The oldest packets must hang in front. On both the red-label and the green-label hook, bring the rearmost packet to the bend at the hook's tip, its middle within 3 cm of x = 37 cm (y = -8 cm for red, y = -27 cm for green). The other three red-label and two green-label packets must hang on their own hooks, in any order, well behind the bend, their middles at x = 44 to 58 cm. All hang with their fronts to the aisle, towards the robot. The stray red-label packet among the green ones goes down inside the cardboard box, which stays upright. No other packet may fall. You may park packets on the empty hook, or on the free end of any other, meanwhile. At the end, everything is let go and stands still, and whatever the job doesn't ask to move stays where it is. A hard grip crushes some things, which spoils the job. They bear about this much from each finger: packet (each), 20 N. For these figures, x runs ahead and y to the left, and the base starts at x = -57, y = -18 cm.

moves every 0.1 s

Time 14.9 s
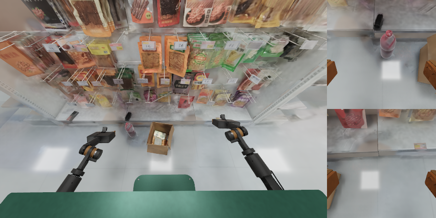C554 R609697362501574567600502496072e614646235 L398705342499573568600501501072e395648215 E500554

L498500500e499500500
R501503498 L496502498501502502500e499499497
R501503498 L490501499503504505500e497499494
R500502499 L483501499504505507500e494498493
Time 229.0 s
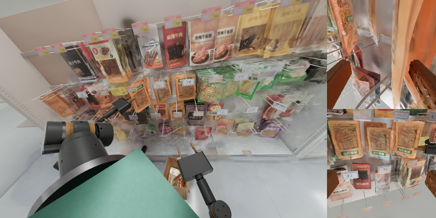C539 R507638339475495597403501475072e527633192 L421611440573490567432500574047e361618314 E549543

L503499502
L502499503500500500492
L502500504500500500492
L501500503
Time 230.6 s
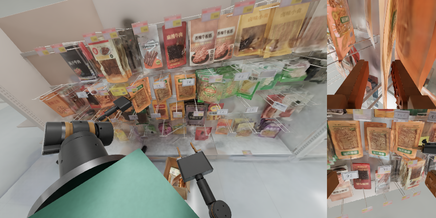C539 R507638339475495597403501475072e527633192 L422610445573491567432499573016e361618319 E549543

L499500502
L500500503
L500499503
hold
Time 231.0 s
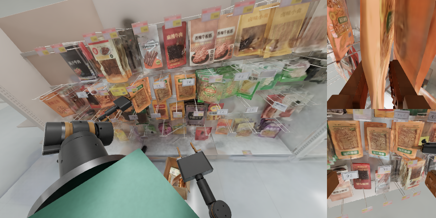C539 R507638339475495597403501475072e527633192 L422610446573491568432499573014e361617320 E549543

L500500500500500500491
L500500500500500500491
hold
hold
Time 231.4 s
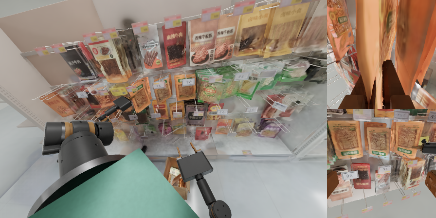C539 R507638339475495597403501475072e527633192 L422610446573491568432499573004e361617320 E549543

hold
hold
hold
hold
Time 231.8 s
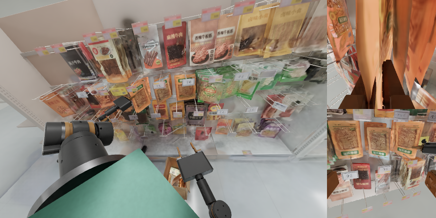C539 R507638339475495597403501475072e527633192 L422610446573491568432499573004e361617320 E549543

hold
hold
hold
hold
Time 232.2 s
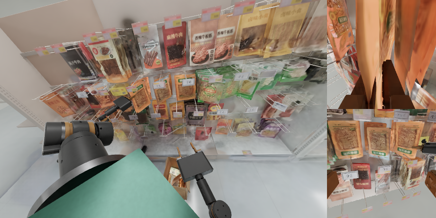C539 R507638339475495597403501475072e527633192 L422610446573491568432499573004e360616320 E549543

hold
L498497496496506499500
L495494492493512499500
L494496493492513501500
L495497493492513501500
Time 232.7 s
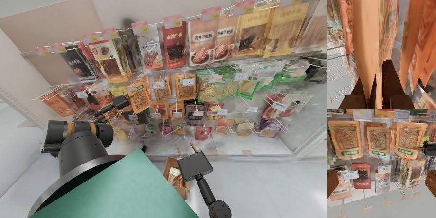C539 R507638339475495597403501475072e527633192 L421609443582495557443507582004e355609325 E549543

L495497493492512500500
L494498493492511499500
L495498492491512499500
L496497492490514499500
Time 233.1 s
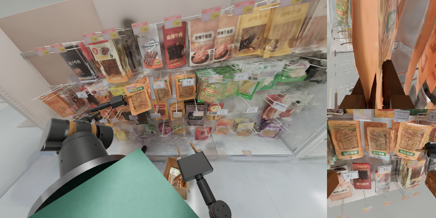C539 R507638339475495597403501475072e527633192 L418607439593500538463521591004e351598334 E549543

L495498493489513498500
L496498492489512498500
L496499494492512497500
L498499494495512496500
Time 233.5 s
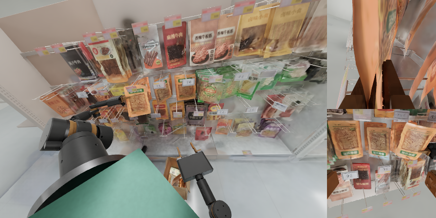C539 R507638339475495597403501475072e527633192 L417606435598500519483535592004e354591347 E549543

L498500496497513496500
L498501496499514495500
L499501497500514494500
L499503497499514494500
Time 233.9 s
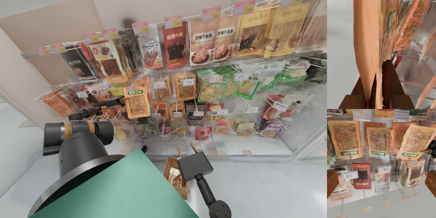C539 R509642338474495597403501474072e530636191 L417611431600491497506537593004e366593360 E549543

L501496495500508497500
L502492493
L497499490
L497499491
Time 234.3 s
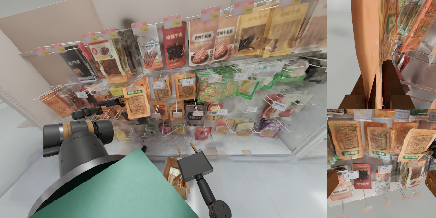C539 R507638339475495597403501475072e527633192 L415605429599490493510537592004e365588364 E549543

L498497490
L497499489
L498500489
L499504492
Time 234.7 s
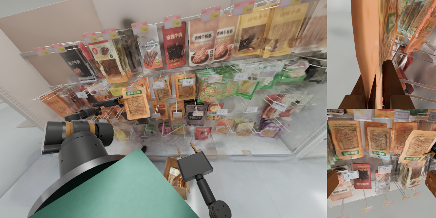C539 R507638339475495597403501475072e527633192 L415604425599490493510537592004e361589359 E549543

L499508496
L499509497
L500508498
L500509498
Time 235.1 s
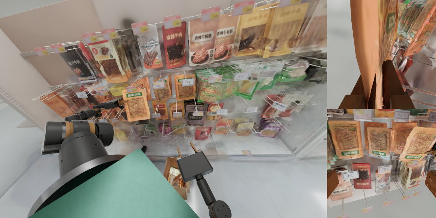C539 R507638339475495597403501475072e527633192 L415607424599491493510537593004e361590358 E549543

L500511499
L500511499
L500509499
L499508499
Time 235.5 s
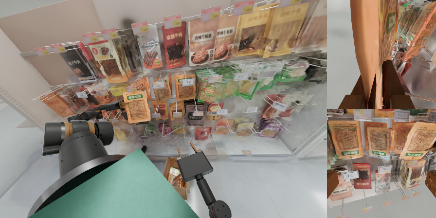C539 R507638339475495597403501475072e527633192 L415612423599491493510537593004e362592359 E549543

L500508500
L500507500
L501504497
L501503496
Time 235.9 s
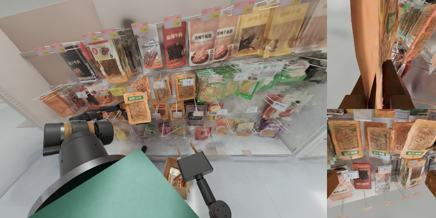C539 R507638339475495597403501475072e527633192 L415615423599490492511536592004e363593359 E549543

L500502495
L501502496
L501502496
L500502496
